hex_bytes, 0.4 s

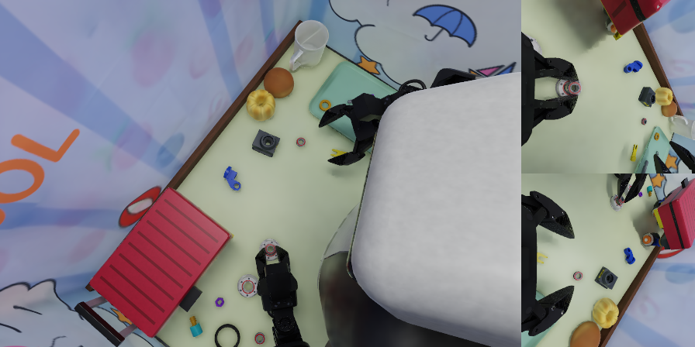R 165 772 241, -64 76 -13, -21 0 98, 92. L 27 825 -38, -10 76 64, 99 0 15, 27. Camera 871, 0 98 21, 100 0 0

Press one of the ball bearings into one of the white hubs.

8008008008008008000007E57FC808800800800DF5
